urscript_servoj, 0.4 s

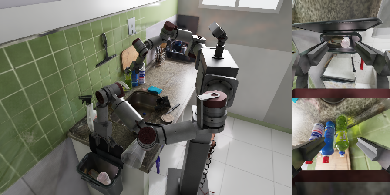R joints 17 96 -17 -38 77 103 -72, 535 -288 340, 40 -54 -74, 81 58 1, 81. L joints 8 56 -38 -60 -68 105 75, 539 438 258, 12 -5 -99, -93 34 -13, 69. Camera 218 1063 1040, 12 -82 -56, -99 -14 0
servoj([0.2901, 1.6809, -0.2903, -0.6566, 1.3439, 1.8036, -1.2547]) # right
rq_move(4) # right
servoj([0.1449, 0.9725, -0.6640, -1.0555, -1.1819, 1.8304, 1.3057]) # left
rq_move(41) # left

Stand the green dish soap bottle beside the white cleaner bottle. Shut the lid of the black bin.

servoj([0.2932, 1.6848, -0.3166, -0.6521, 1.3212, 1.7913, -1.2759]) # right
rq_move(0) # right
servoj([0.1349, 0.9779, -0.6640, -1.0500, -1.1819, 1.8354, 1.3031]) # left
rq_move(38) # left
